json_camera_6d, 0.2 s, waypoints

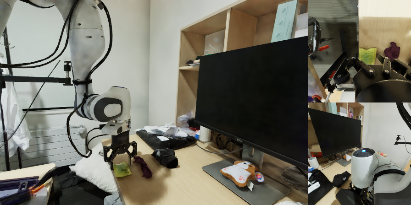R -146 279 655, -2 99 15, 89 -5 45, 75. Camera 387, 2 -99 -15
{"arm": {"position": [-0.146, 0.279, 0.655], "rotation": [-0.452, -0.140, 0.881, 0.892, -0.046, 0.451], "gripper": 0.075}}

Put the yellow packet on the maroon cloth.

{"arm": {"position": [-0.147, 0.279, 0.653], "rotation": [-0.463, -0.143, 0.875, 0.886, -0.053, 0.460], "gripper": 0.076}}
